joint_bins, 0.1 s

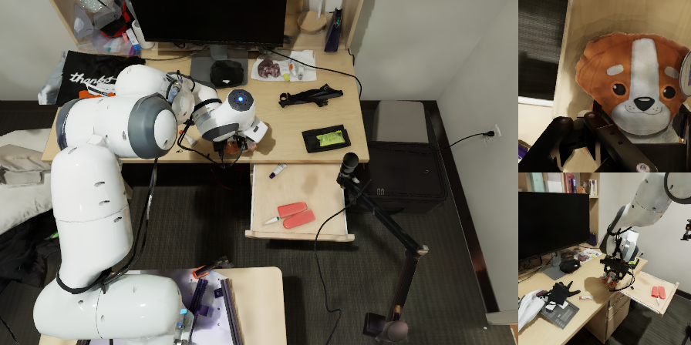R joints -1 46 -18 -109 58 157 15, 604 -225 33, 25 6 -97, 95 18 25, 62. Camera -67 -272 1080, 45 -2 -89, -4 -100 0

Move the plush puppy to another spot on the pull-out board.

128 128 128 128 128 128 128 66
